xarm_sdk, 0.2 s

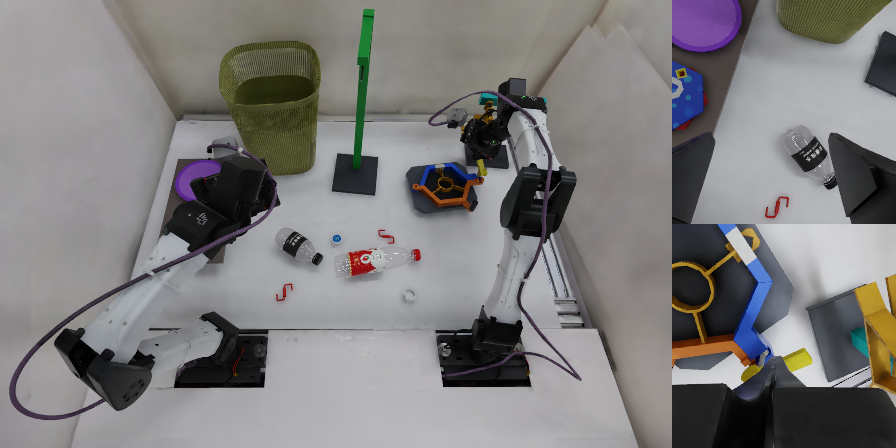R 504 -351 117, 34 29 -89, 89 -41 20, 0. L 271 236 263, 83 18 -53, 29 -95 12, 90. Camera -190 44 943, 50 -1 -87, -1 -100 0
right.set_servo_cartesian([503.9, -350.7, 117.5, 167.2, -23.7, 70.4])
right.set_gripper_position(0)
left.set_servo_cartesian([270.9, 236.2, 263.3, 167.2, -56.9, 27.6])
left.set_gripper_position(850)

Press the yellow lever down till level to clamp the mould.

right.set_servo_cartesian([535.8, -358.1, 105.5, 162.8, -24.5, 68.3])
left.set_servo_cartesian([271.0, 236.1, 263.5, 167.2, -57.0, 27.6])
